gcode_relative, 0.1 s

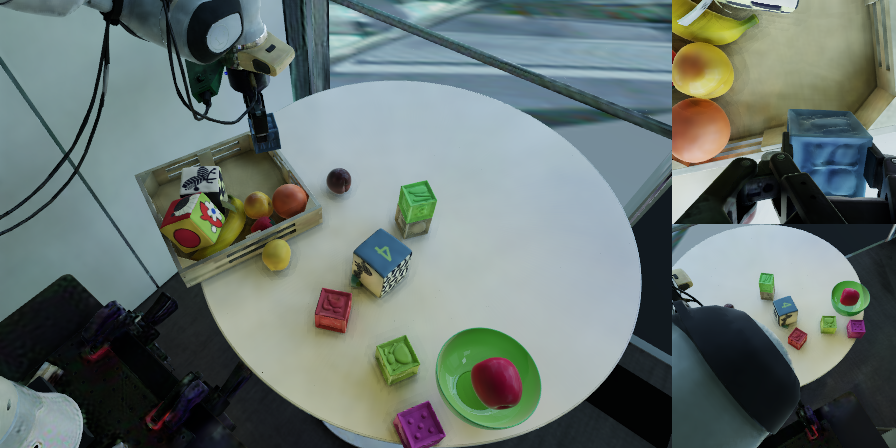R 629 120 134, 0 0 -100, 56 83 0, 50. Camera 191 -442 758, 46 37 -81, 63 -77 0

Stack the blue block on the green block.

G91 G1 X5.7 Y-25.0 Z8.2 A0.0 B0.0 C0.0 S9.0
